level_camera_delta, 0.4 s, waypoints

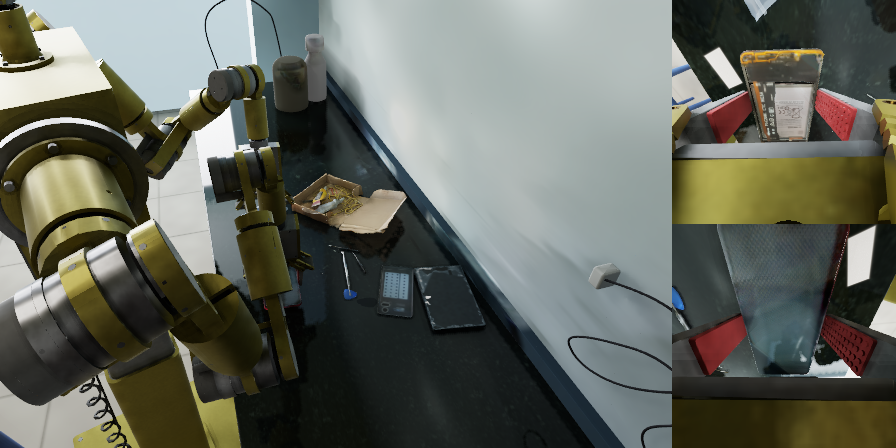R -122 744 750, -3 98 21, -98 1 -18, 77. L -169 723 929, 3 98 -20, 98 1 20, 70. Camera 794, 0 61 79, 100 0 0

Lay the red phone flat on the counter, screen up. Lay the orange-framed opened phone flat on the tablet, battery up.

R464537500500496501489 L499501499500500500494
